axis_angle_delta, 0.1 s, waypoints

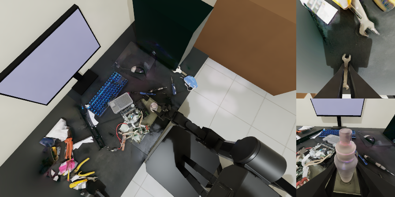R 436 -171 114, 93 12 -34, 13 -99 1, 45. L 369 479 14, 14 5 -99, -1 -100 -5, 11. Camera 381 -26 961, 15 -19 -97, -78 -63 0

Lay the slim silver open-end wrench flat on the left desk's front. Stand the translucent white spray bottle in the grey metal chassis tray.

right position: 0.0 0.0 0.0; rotation: -0.41 0.48 -0.77 0.2; gripper: 7.5
left position: 0.0 0.0 0.0; rotation: -0.35 -0.83 0.42 0.2; gripper: 2.4
